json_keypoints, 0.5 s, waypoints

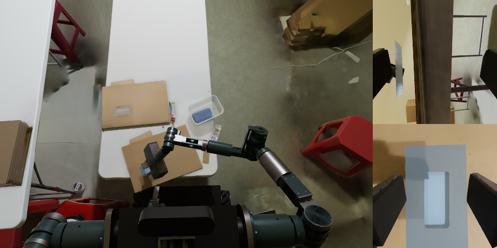R 271 155 55, -14 40 -90, 94 34 0, 51. L 166 117 -13, 98 -16 -14, -13 3 -99, 75. Camera 61 -16 1291, 33 -2 -94, -3 -100 1
{"right": {"points": [288.2, 106.7, 163.0, 237.7, 143.1, 54.4, 304.5, 167.3, 54.7]}, "left": {"points": [48.2, 136.5, 2.9, 159.3, 118.6, -60.2, 171.8, 115.8, 33.6]}}

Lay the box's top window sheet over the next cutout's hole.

{"right": {"points": [286.7, 105.9, 138.0, 237.1, 142.1, 29.2, 302.1, 165.7, 29.4]}, "left": {"points": [48.2, 136.5, 2.9, 159.3, 118.6, -60.3, 171.8, 115.8, 33.7]}}
